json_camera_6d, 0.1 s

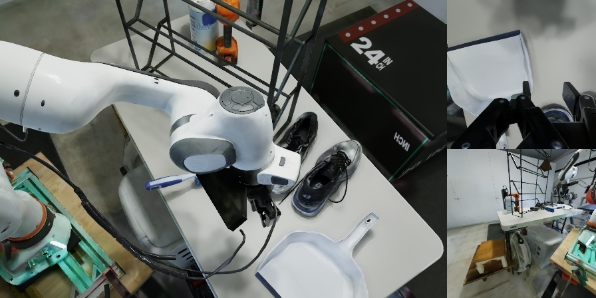R 86 150 790, 17 67 73, -45 -60 66, 44. Camera 947, 0 -51 -86
{"arm": {"position": [0.086, 0.150, 0.790], "rotation": [-0.878, 0.434, -0.199, -0.448, -0.605, 0.659], "gripper": 0.044}}

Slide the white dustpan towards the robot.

{"arm": {"position": [0.136, 0.176, 0.840], "rotation": [-0.865, 0.435, -0.252, -0.472, -0.529, 0.705], "gripper": 0.044}}
